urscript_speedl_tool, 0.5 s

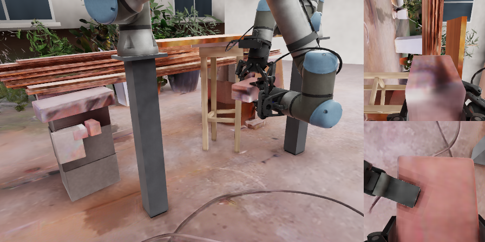R 251 225 928, -24 94 -24, -71 -1 70, 87. L 247 228 888, -40 0 92, 0 -100 0, 57. Camera 789, -2 35 94, 100 5 0

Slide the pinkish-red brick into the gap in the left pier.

speedl(in_tool([-0.012, 0.001, -0.150, 0.00, 0.00, 0.00]), a=5) # right
rq_move(0) # right
speedl(in_tool([0.005, 0.001, -0.002, 0.00, 0.00, 0.00]), a=5) # left
rq_move(207) # left
